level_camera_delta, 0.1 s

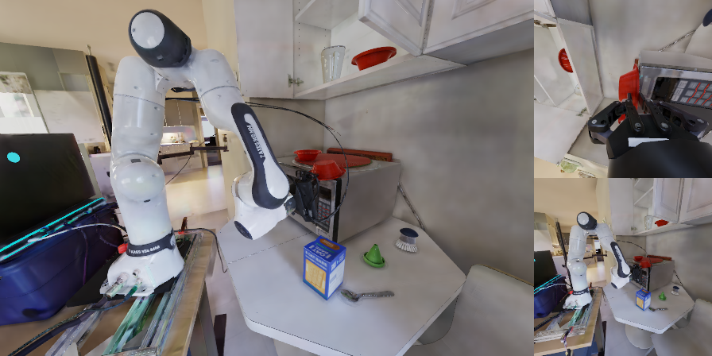R 174 185 620, 72 -20 66, 22 97 7, 22. Camera 490, -1 27 96, 100 4 0

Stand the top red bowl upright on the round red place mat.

R500502503501500503499
